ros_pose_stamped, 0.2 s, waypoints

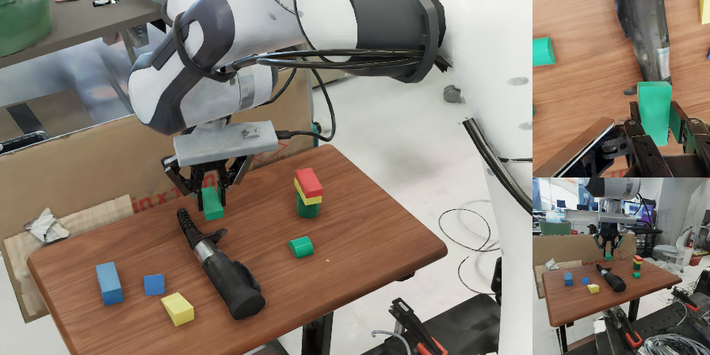R 615 65 106, 0 0 -100, 19 98 0, 27. Camera -187 406 839, 69 -38 -62, -48 -88 0
pose: {position: {x: 0.6149, y: 0.0646, z: 0.1059}, orientation: {x: -0.093, y: -0.996, z: 0.000, w: 0.001}}
gripper: {position: 0.0274}

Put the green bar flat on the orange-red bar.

pose: {position: {x: 0.6171, y: 0.0009, z: 0.1146}, orientation: {x: -0.101, y: -0.995, z: -0.001, w: 0.001}}
gripper: {position: 0.0000}
